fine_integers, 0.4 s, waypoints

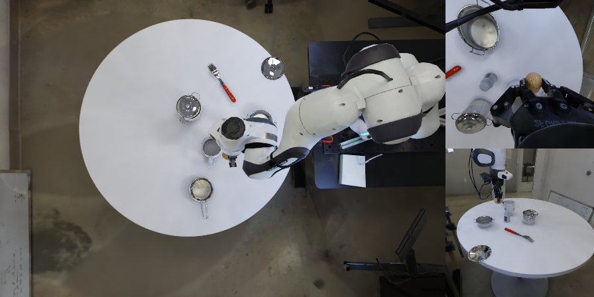R 517 146 107, -1 16 -99, -3 99 16, 44. Camera 548 218 1430, 0 -7 -100, -100 2 0
51711,14562,10749,468,-31232,-2575,4413

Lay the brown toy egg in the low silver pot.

39942,2052,10103,377,-31406,-182,340
